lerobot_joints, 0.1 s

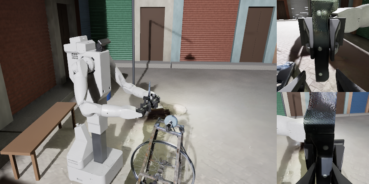R joints -34 -37 44 77 -48 5 66, 617 -58 1080, -1 100 -1, 100 1 0, 21. L joints 28 19 -32 -73 29 -1 67, 620 -44 1044, 0 -100 0, -100 0 0, 44. Torso joints -186. Base. Camera 1210 -1716 1840, -36 87 -34, 92 39 0
{"right_j1.pos": -33.9, "right_j2.pos": -36.7, "right_j3.pos": 43.6, "right_j4.pos": 77.3, "right_j5.pos": -47.7, "right_j6.pos": 4.8, "right_j7.pos": 66.1, "right_grip.pos": 24, "left_j1.pos": 27.7, "left_j2.pos": 19.3, "left_j3.pos": -32.5, "left_j4.pos": -73.0, "left_j5.pos": 29.3, "left_j6.pos": -1.4, "left_j7.pos": 67.2, "left_grip.pos": 49, "t1.pos": -185.5, "forward.pos": 0.0, "left.pos": 0.0, "turn_left.pos": 0.0}

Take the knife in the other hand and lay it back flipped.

{"right_j1.pos": -33.9, "right_j2.pos": -36.7, "right_j3.pos": 43.6, "right_j4.pos": 77.3, "right_j5.pos": -47.7, "right_j6.pos": 4.8, "right_j7.pos": 66.1, "right_grip.pos": 0, "left_j1.pos": 27.8, "left_j2.pos": 19.0, "left_j3.pos": -32.7, "left_j4.pos": -73.0, "left_j5.pos": 29.0, "left_j6.pos": -1.3, "left_j7.pos": 66.9, "left_grip.pos": 49, "t1.pos": -185.5, "forward.pos": 0.0, "left.pos": 0.0, "turn_left.pos": 0.0}
